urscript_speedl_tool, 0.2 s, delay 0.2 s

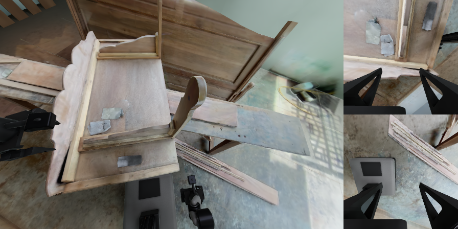R 191 763 -194, -1 98 18, 99 -1 11, 89. L -372 376 65, 21 98 4, 26 -1 -97, 89. Base. Camera 586, 9 91 39, 100 -10 0

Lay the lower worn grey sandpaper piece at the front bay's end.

speedl(in_tool([0.000, 0.000, 0.000, 0.00, 0.00, 0.00]), a=5) # right
rq_move(3) # right
speedl(in_tool([0.000, 0.000, 0.000, 0.00, 0.00, 0.00]), a=5) # left
rq_move(2) # left
set_base([0.043, -0.024, 0.01])
